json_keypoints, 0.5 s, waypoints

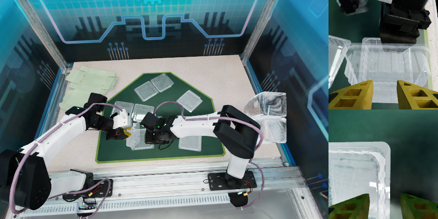R 204 32 20, 22 32 -92, 6 -95 -31, 32. L 209 131 113, 4 -68 -73, -100 -6 0, 25. Camera -136 -6 824, 53 -3 -85, -6 -100 0
{"right": {"points": [177.7, -6.6, 130.9, 202.3, 56.1, 28.3, 205.5, 7.2, 12.1]}, "left": {"points": [204.7, 213.2, 200.0, 186.9, 129.8, 112.6, 232.0, 132.3, 112.7]}}

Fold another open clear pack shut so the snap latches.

{"right": {"points": [178.9, -6.0, 168.7, 206.5, 56.6, 66.8, 209.5, 6.9, 50.5]}, "left": {"points": [204.6, 213.5, 199.6, 186.8, 129.7, 112.6, 232.0, 132.5, 112.5]}}
